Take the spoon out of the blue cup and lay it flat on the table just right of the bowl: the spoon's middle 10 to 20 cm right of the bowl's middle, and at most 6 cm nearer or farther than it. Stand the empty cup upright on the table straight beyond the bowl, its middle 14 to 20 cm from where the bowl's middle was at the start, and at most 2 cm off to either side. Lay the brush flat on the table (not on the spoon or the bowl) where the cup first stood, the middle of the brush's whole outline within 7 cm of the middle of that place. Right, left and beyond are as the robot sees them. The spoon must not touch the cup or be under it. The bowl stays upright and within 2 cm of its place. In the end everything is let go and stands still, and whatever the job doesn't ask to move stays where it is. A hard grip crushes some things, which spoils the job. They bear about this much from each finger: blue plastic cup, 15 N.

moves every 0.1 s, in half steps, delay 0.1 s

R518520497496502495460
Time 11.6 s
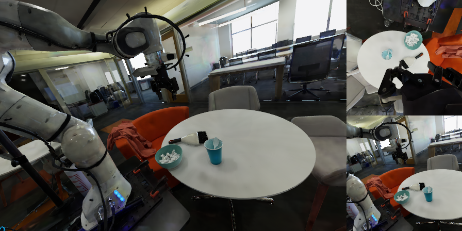C522 R483542403499600508421494561088e380466336

R535540492492502491460
R566578485491504492460
R591606478491506495464
R613628473491506499475
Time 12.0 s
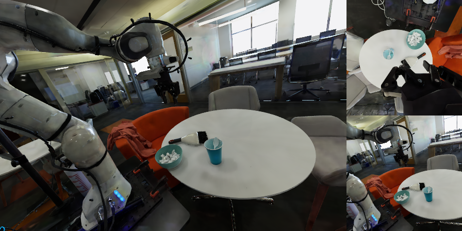C522 R488550402502600506422498562053e385464339

R624638470492504502485
R631642469492502502495
R632640472492502502500
R634634476494502503500
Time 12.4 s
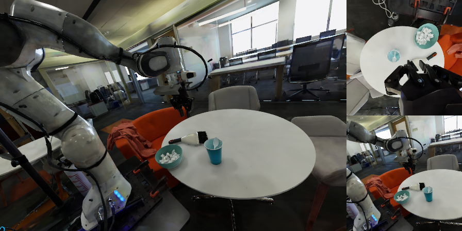C522 R502568398501600503424499565038e398462348

R635632481
R633626482496502502500
R630620483
R604600488
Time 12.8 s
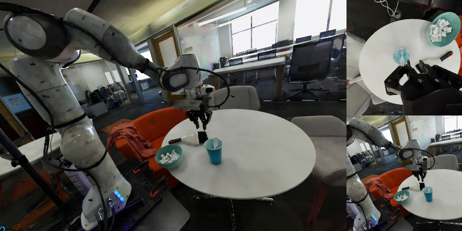C522 R518587394500600501425499566038e417464361

R577582494
R551550499
R533522503
R523502504
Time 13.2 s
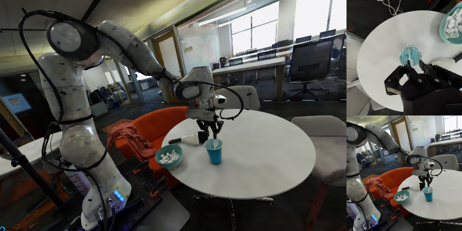C522 R527600392499600499426500567038e430470370

R518492506
R516490505
R512494503
R506498501
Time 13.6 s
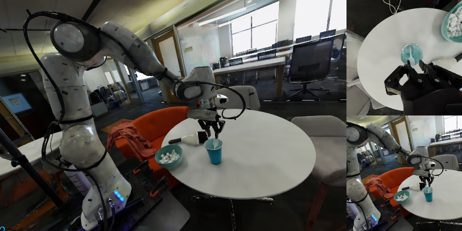C522 R529600393500600500425500566038e431471371

hold
R499504502
R498504503
hold
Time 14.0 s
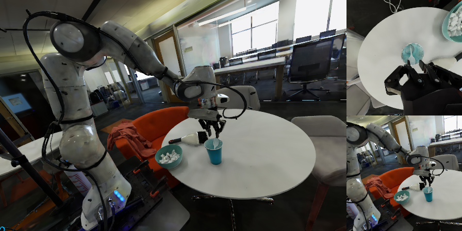C522 R530600393500600501425500566038e431471371

hold
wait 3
R498516499499504502500
R494532499499508502500
R494548499499506502500
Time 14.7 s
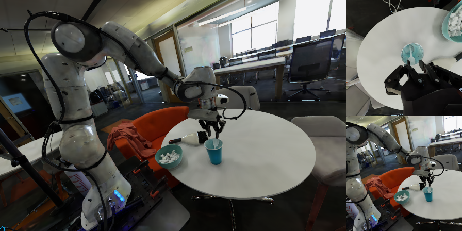C522 R529601393499600501425499566038e432471371

R498558499
R500556500
R502550501
R504538505
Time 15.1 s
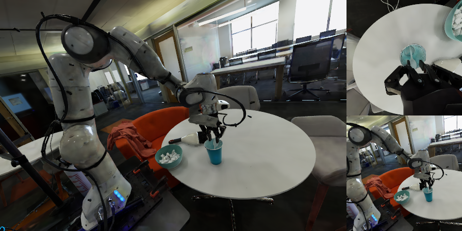C522 R529608393498600500427499568038e435473374

R508528507
R509514505
R509506505
R506500501
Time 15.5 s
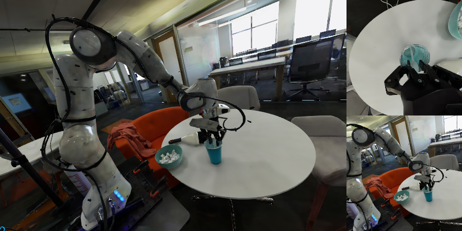C522 R529613394498600500427499568038e438476375

R504498500
R503498499501500498462
R502500501501500498462
R502500501501500498466
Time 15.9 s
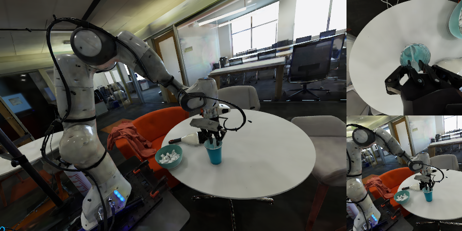C522 R530613394498600500427499568032e438476375

R500500500501500498470
R500500500501500498470
R498500499500500500470
R497502498
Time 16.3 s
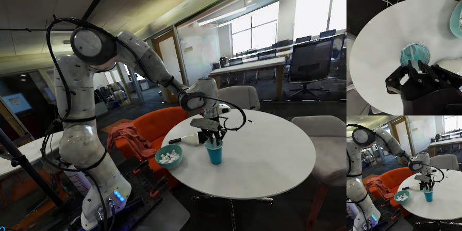C522 R530613394499600500427499568030e438476375

R496502500
R496502500
R496502500
R496476500
R496452500
R497412501495500504490
R496378500491500508490
R498348499483502513490
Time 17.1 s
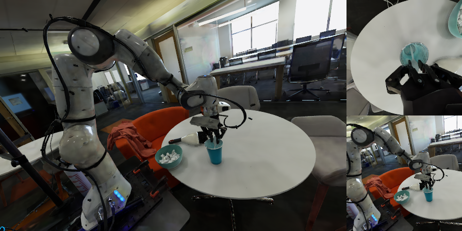C522 R531608395499600501426499567030e437474374

R500334500478504518490
R501356498477504517490
R502384497478504515490
R501430491481506510490
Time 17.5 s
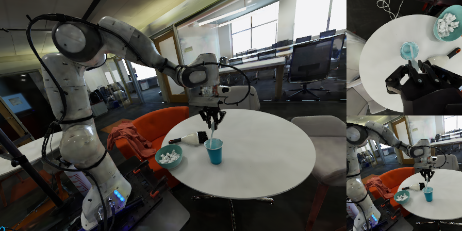C522 R531587396492599495425497566030e431471371

R501464487484506507490
R500484484486506504490
R502490485489506503490
R502490485489506503490
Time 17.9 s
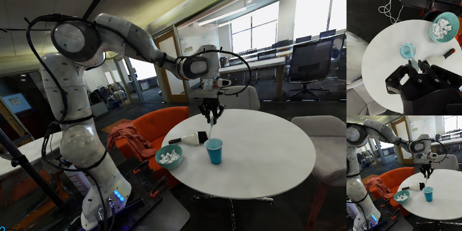C522 R531582397489599492425497567030e431471371

R503490488489506503490
R503490490490504501490
R505494496494502499490
hold
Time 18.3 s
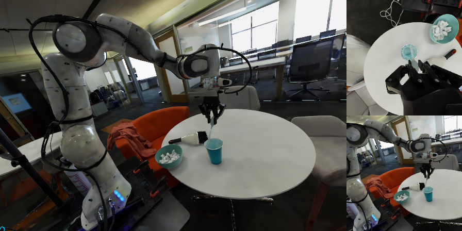C522 R531581395488599488427499568030e431471372

hold
hold
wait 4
R488502489498508503490
R478506478495516509490
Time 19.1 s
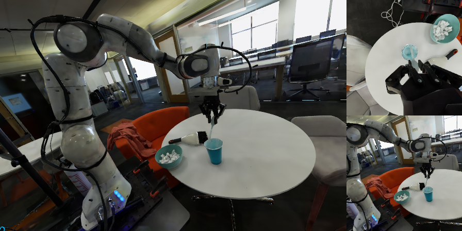C522 R531581395488598487427500569030e431471372

R462512457489530515490
R451520444486542517490
R446528434484550521490
R441536429484554523490
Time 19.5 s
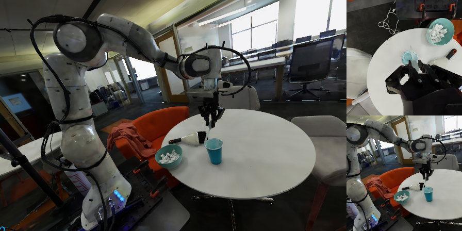C522 R526582389478596484439499579030e432471372

R440544428486556524490
R439552433491560525490
R441562438495562525490
R442570441498562524490
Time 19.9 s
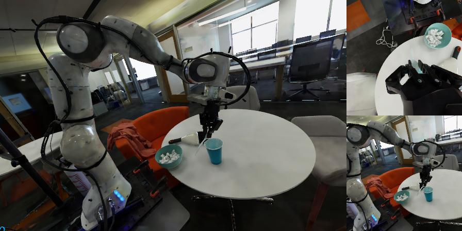C522 R517588377463591483463502593030e435473372

R445576443499562525490
R449580445502564524490
R451586449504564525490
R453590450504564525490
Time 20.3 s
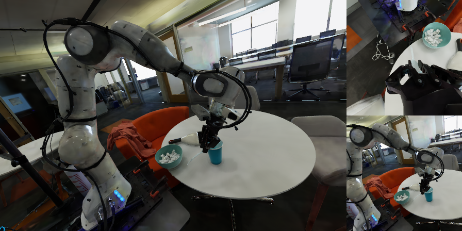C522 R510598367448585495493502600030e442477371

R454598455506564526490
R456604461508562526490
R455614479512558528490
R456620493513556530490
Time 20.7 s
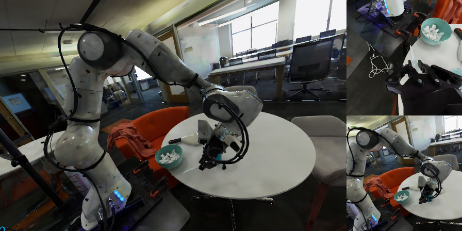C522 R503612358439578514523501597030e452484369

R463602516514544529490
R473584535513534526490
R485554558514526524490
R490532573515522522490
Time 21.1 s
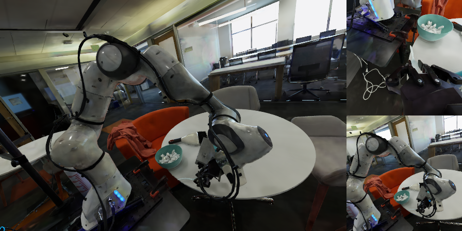C522 R495627358432567530542501591030e462495367

R499528566512518516490
R505532551510514510490
R507526532507510504490
R510516519505510503490
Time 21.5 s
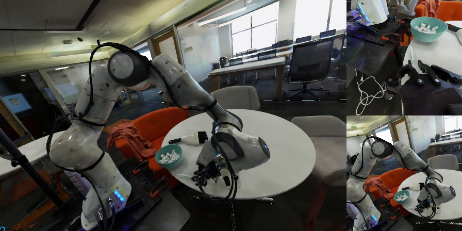C522 R493632365429560536547502588030e466501368

R509506512506510501490
R511502513505510499490
R511504513505508499514
R508504514505508499511
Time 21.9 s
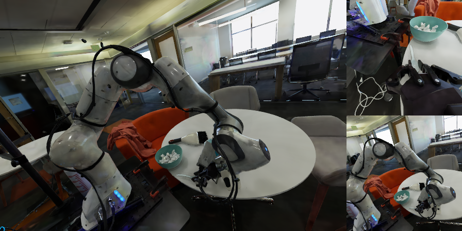C522 R493633366428559537547502588030e467502368

R506504510504506500511
R505504507503506499500
R505504507503506499500
R503504506
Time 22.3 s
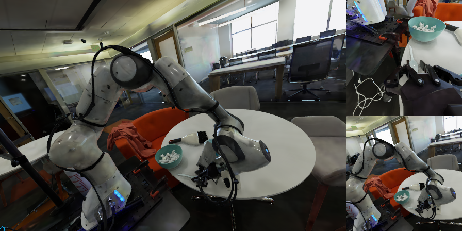C522 R493633367429559539549501587041e467503367

R502502504
hold
hold
hold
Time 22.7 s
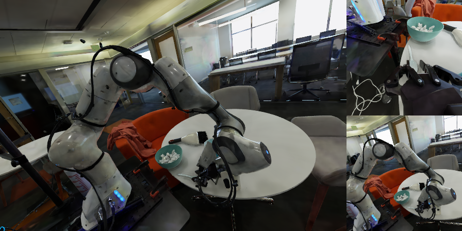C522 R494633368430558541550500586041e467502366

hold
R500482493
R499462486498500496500
R476448486493502489500
R452434486489502482500
R430422513484498475515
R419414541482492471515
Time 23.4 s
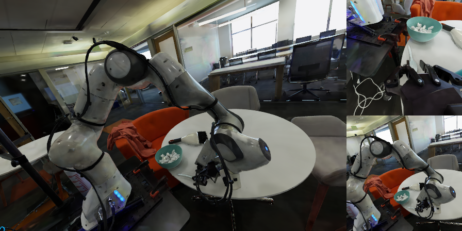C522 R494630366434563541552500585043e463497367

R422406591480484467512
R432402627480478463500
R445412653481474461500
R453424662482470462500
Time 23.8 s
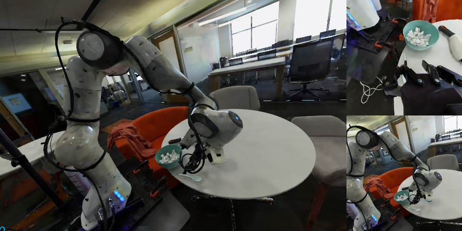C522 R489619380442575531547500588056e447481371

R459444663484470463500
R466464660486468464500
R470484656488468468500
R474500653490468469500
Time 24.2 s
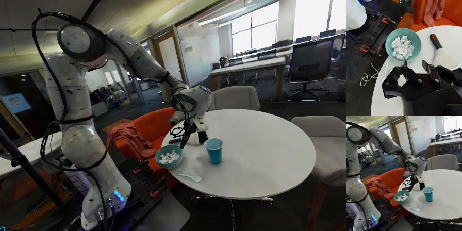C522 R485610412455588516532499595056e430471376

R478514651489468471500
R484520652491468472500
R491530647492470474500
R497540641493470475500
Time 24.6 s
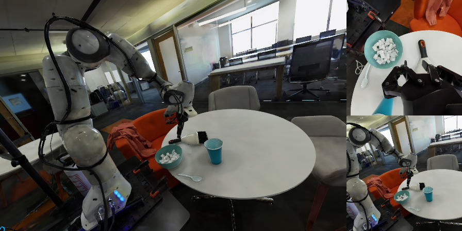C522 R481610438466594508518498598056e426472383

R501550602492476482500
R503556566494482487500
R507544527493488492500
R511530504496492495500
